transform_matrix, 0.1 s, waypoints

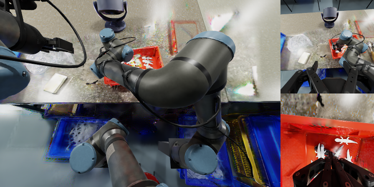R 555 175 37, 0 1 -100, 97 24 0, 0. L 381 306 428, 50 -1 -86, -3 -100 -1, 88. Camera 80 6 753, 37 1 -93, 1 -100 0
right matrix: -0.242 0.970 -0.004 0.555 0.970 0.242 0.006 0.175 0.007 -0.002 -1.000 0.037; gripper: 0.000
left matrix: 0.864 -0.031 0.502 0.381 -0.031 -0.999 -0.009 0.306 0.502 -0.008 -0.865 0.428; gripper: 0.088

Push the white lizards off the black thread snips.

right matrix: -0.242 0.970 -0.005 0.533 0.970 0.242 0.001 0.163 0.002 -0.005 -1.000 0.031
